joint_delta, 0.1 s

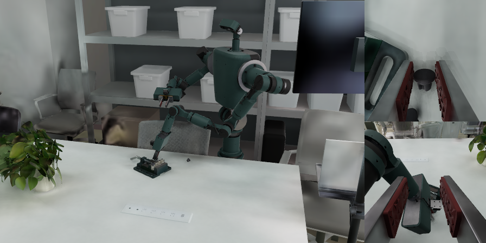R joints 136 -63 19 121 18 -40 -143, 398 -62 282, 50 81 -29, 85 -53 0, 26. L joints -102 -125 133 -71 26 86 -11, 477 30 20, 34 -10 -93, -55 -82 -11, 17. Camera 939 1742 870, -32 -88 -34, -94 34 0

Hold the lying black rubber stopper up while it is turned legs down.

R492483506501488477524501 L500500500500500500500494
